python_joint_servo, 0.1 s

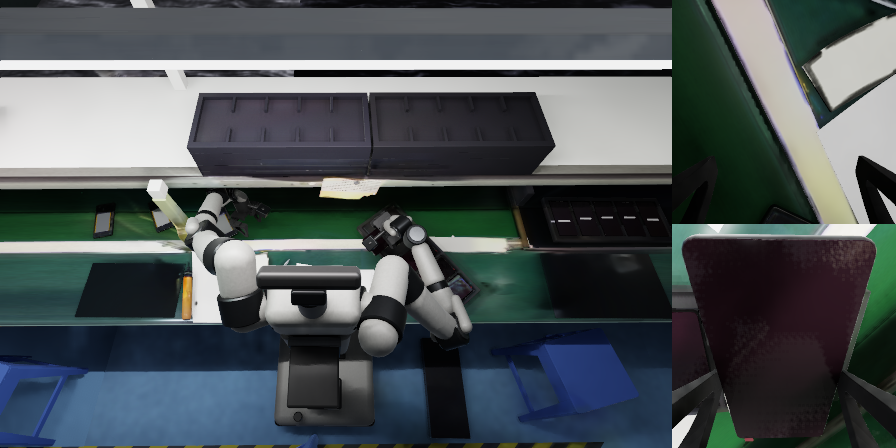R joints 25 51 11 -140 -52 -20 -87, 359 -233 157, 19 2 -98, 76 63 16, 77. L joints -36 31 -36 -45 -26 -28 -86, 425 274 88, -39 -20 -90, -87 40 29, 89. Camera -199 -39 1317, 46 -1 -89, -1 -100 1
right.servo_j([0.435, 0.883, 0.195, -2.448, -0.905, -0.353, -1.511])
right.gripper.move(0.077)
left.servo_j([-0.635, 0.534, -0.627, -0.793, -0.454, -0.489, -1.499])
left.gripper.move(0.089)

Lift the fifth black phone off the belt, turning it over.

right.servo_j([0.404, 0.926, 0.168, -2.410, -0.915, -0.334, -1.523])
right.gripper.move(0.064)
left.servo_j([-0.628, 0.570, -0.653, -0.829, -0.602, -0.571, -1.379])
left.gripper.move(0.090)
